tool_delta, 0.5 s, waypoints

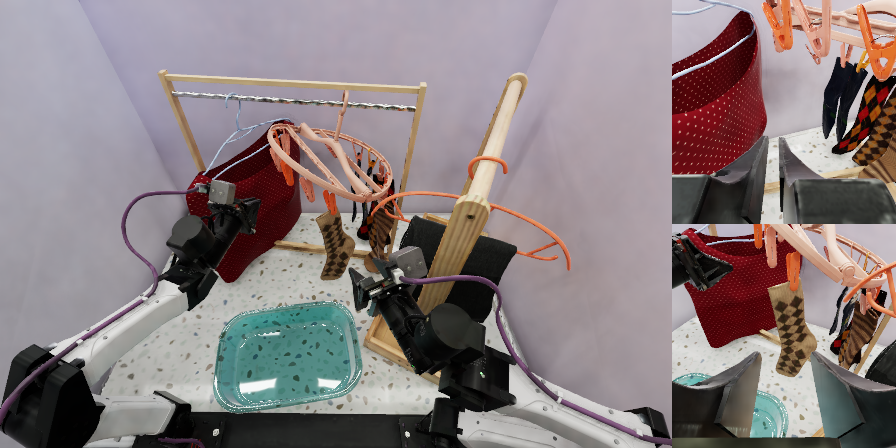R 50 452 324, -43 -12 90, 90 -2 43, 46. L -209 484 547, 33 -18 92, 94 -2 -34, 11. Camera 851, -1 72 69, 100 1 0

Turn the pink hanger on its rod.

R500500500500500500499 L503606475492493502514
